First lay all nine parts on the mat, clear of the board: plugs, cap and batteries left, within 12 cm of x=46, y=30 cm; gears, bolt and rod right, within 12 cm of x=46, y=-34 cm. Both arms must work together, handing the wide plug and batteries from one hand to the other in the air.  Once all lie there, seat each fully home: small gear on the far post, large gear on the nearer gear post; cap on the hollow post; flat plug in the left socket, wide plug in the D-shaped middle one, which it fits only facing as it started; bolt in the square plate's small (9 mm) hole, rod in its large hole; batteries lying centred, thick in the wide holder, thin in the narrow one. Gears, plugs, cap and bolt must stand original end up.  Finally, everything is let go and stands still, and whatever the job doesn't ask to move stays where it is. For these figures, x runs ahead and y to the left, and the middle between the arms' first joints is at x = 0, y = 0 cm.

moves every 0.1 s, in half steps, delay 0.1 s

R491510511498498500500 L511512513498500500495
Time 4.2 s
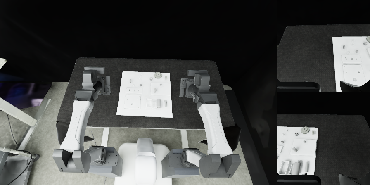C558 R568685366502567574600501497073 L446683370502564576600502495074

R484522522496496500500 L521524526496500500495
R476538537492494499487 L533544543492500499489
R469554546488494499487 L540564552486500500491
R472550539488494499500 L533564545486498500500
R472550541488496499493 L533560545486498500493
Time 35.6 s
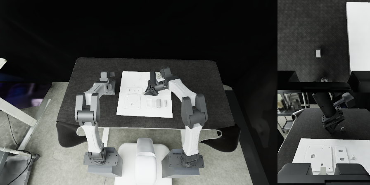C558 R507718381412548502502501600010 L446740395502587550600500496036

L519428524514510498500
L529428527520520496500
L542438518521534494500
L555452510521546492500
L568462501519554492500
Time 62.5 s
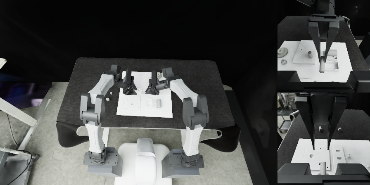C558 R509716382412548505505498600012 L494713380588548498498500400035

R487522491494494499490
R489520493496496498490
R494512497
hold
hold
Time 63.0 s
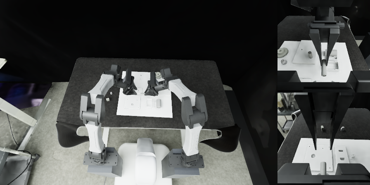C558 R507718381412548502502501600012 L494712380588548498498500400035

hold
L512508499
L524516499
L533524492
L532534480488500501500
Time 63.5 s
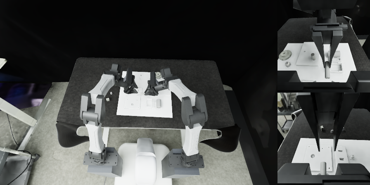C558 R507718382412548502502500600012 L497712383588547501498505400035

L523540475484500504500
L516540476484498504500
L514536478488498503500
L514534478488498503500
L508530477488500503500
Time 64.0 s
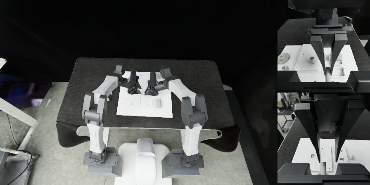C558 R507718382412548502502500600012 L502714383589546501498505400035

L508528477488500503500
L508530479490500503500
L512532479490500503500
L508532477488500503500
L504528477488500503500
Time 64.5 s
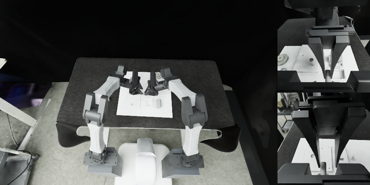C558 R507718382412548502502500600012 L504715383588547500498505400035

L498526480488500503500
L498524480490500501500
L498524482490500501500
L498522480490500501500
L498518484492500501500
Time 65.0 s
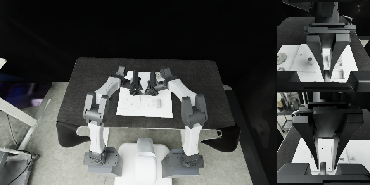C558 R507718382412548502502500600012 L505717382588547500498502400035

L501510490
L501504494
hold
hold
hold
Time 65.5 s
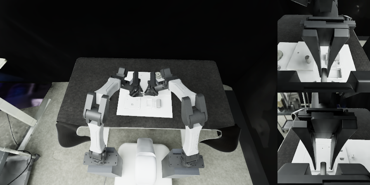C558 R507718381412548502502500600012 L504719380588548498498499400035

hold
hold
L500498500502500500471
L500498500502500500471
L500496500500500500487
L500496500500500500495
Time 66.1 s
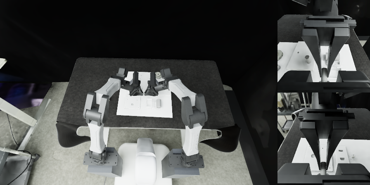C558 R507719381412548502502500600012 L504719381588548499499500400012

L500496500500500500495
L500496500500500500495
L500496500
L500496500
L502496500
L500496500
L500496500
L500496500
L500496500
L500496500
L502496500
L502496500
L500496500
hold
L502496500
L502496502
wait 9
R500498500500500500519
R500496500500500500519
R500496500500500500518
R498494498 L497496506
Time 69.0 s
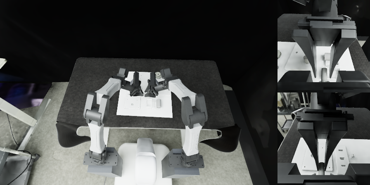C558 R508719381413549502502500600033 L505719379588548497498498400012

R498494498 L493496509
R498494498 L493496509
R506492499 L475496509
R514490500 L454498507
R518486500 L433500515504492500490
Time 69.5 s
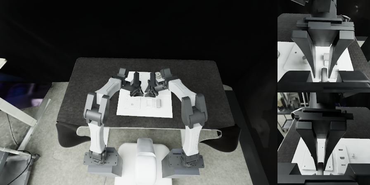C558 R508719381413549501502501600031 L504719379588548496498496400012

R519480506 L420500525508484499490
R527472511507500505500 L414504527506474499490
R531468509507500505500 L412508522504466500490
R525468507507500505500 L429514510498470502490
R523466508509504505500 L426520504490466503490
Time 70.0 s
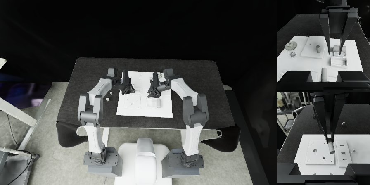C558 R513719380414551501503504600031 L489718385588546512512503401012

R521464504511508505500 L420524509490462503490
R520464500509510505500 L428524508488466503490
R517468486505516506500 L420524509486462504490
R514474482502522504500 L419524511490458503490
R512480477496522502500 L428524506490464501490
